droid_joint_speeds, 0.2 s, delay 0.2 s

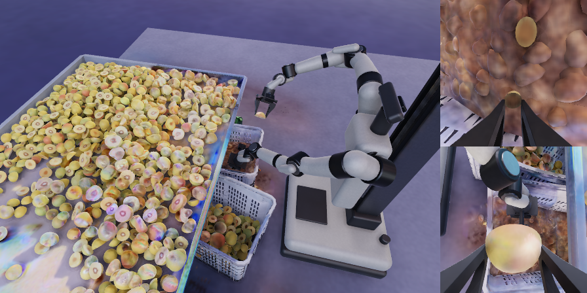R joints -73 81 -77 -100 30 -14 -57, 408 -252 512, 17 58 -80, 97 3 22, 51. L joints -23 -29 -33 -31 -62 30 -39, 515 -146 188, 29 -17 -94, -95 0 -30, 16. Camera 381 799 1399, 15 -66 -74, -97 -22 1

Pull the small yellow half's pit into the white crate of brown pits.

[0.00, -0.01, 0.01, 0.02, 0.01, -0.01, -0.02, 0.46, 0.08, -0.01, 0.09, -0.08, -0.18, 0.00, -0.06, 0.86]
